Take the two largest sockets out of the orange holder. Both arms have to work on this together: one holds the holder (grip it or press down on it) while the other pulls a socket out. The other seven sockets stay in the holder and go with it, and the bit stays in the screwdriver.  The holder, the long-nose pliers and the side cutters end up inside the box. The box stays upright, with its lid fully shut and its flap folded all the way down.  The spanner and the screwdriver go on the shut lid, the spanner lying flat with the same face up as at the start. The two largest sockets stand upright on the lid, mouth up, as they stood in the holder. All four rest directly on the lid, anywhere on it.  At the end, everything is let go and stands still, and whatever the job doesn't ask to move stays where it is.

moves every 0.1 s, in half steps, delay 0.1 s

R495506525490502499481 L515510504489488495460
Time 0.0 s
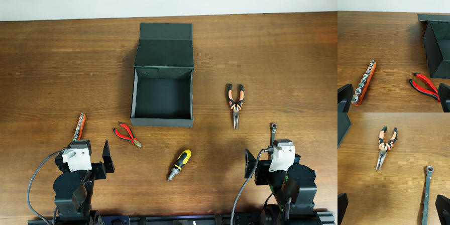C569 R570699295491556582600505507097 L444685295490538592599500510097

R490510550482504498481 L529520511479478490460
R484524583463508496491 L540526517466452482467
R484518607457514495500 L533512524465424478484
R481504631459518495500 L537496536471408473493
R481498641463518494500 L543492541476400471500
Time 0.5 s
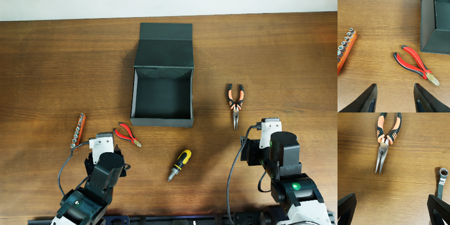C569 R566706307493576565600504505079 L456697297483568571598505519043

R479494642467518496500 L556496544482404466500
R476492638469516496500 L572500548486410463500
R477494615475512497500 L571504542488424465500
R480494601482510498500 L570510532486436465500
R485490574490508499500 L557508521490454471500
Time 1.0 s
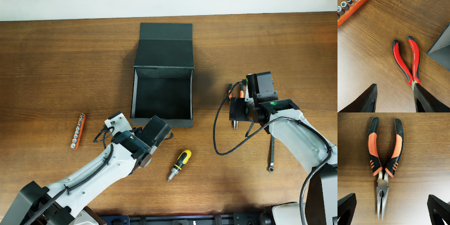C569 R562709331501593538600501495079 L466701304460585535576509565043

R485490560496506498500 L546504517493466477500
R488488538 L530498513498478484500
R491488527 L522494512503486488500
R494488517 L513492510503492492500
R494490517 L511490511503494496500
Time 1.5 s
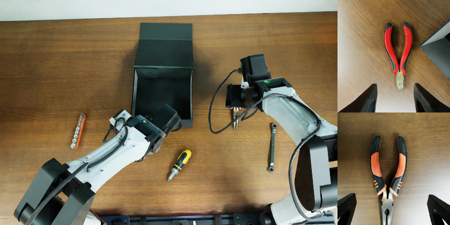C569 R561710337502595533600500492079 L471704305464590524565506576043

R494490517 L509488511503496496500
R496490517 L509488511504496498500
R496490515 L507492509
R499496508 L505496505
hold
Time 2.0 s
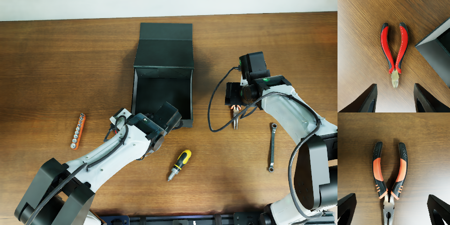C569 R560708339503594534600500492079 L472703306465591524563504577043

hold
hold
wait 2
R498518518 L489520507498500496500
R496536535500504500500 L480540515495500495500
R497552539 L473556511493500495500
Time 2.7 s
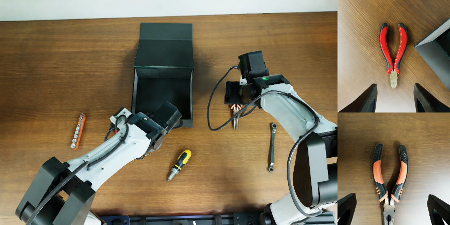C569 R560710341503594534600499492079 L472703308466591525562502578043

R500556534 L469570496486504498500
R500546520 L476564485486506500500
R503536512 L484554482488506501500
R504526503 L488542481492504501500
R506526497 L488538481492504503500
